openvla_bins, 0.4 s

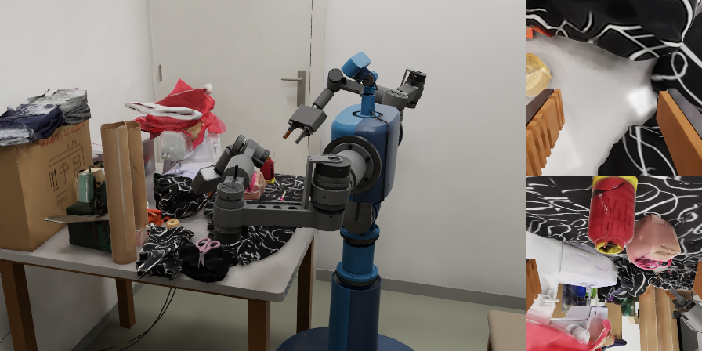R 115 -150 2296, -61 76 -21, 60 28 -75, 68. L -194 66 1864, -42 54 73, 77 -21 60, 41. Camera 812, 0 -94 -34

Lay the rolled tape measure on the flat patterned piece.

128 128 128 128 128 128 255 97 136 122 134 28 95 199
